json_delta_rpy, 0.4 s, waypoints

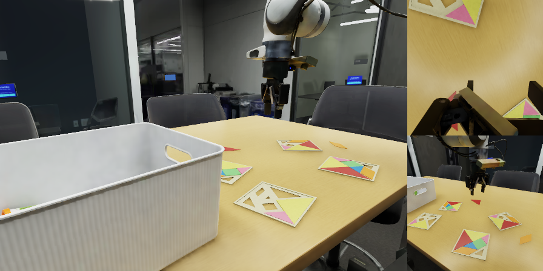R 595 -10 138, -1 2 -100, -95 30 2, 70. Camera 26 535 273, 86 -45 -26, -47 -88 -2

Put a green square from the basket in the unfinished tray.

{"arm": {"position": {"x": -64.6, "y": 146.0, "z": 38.9}, "rotation": {"roll": -1.4, "pitch": -0.9, "yaw": 10.5}, "grip": 0.78}}
